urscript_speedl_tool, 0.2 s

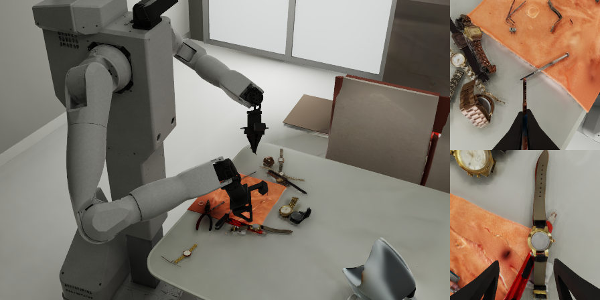R 83 1231 1406, 42 91 2, -1 3 -100, 56. L 118 1216 1778, 0 82 -58, -98 -12 -16, 5. Camera 1292, 0 56 83, 100 0 0

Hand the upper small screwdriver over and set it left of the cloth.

speedl(in_tool([-0.002, 0.004, 0.000, -0.01, -0.01, 0.00]), a=5) # right
rq_move(95) # right
speedl(in_tool([-0.150, -0.038, 0.090, 0.12, -0.70, 0.45]), a=5) # left
rq_move(255) # left
